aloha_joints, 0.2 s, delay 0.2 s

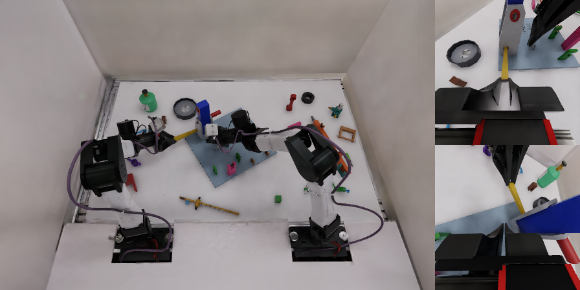R joints 36 119 69 18 -42 -47, 364 85 61, 10 92 -39, 93 6 37, 2. L joints 11 105 44 16 68 42, 379 230 58, 45 -85 -27, -88 -47 1, 19. Camera -169 41 950, 50 1 -87, -1 -100 -1
[0.197, 1.824, 0.774, 0.276, 1.179, 0.727, 0.20, 0.636, 2.085, 1.211, 0.315, -0.737, -0.827, 0.02]

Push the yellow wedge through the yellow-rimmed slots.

[0.163, 1.837, 0.774, 0.339, 1.152, 0.667, 0.00, 0.636, 2.085, 1.211, 0.315, -0.737, -0.827, 0.02]
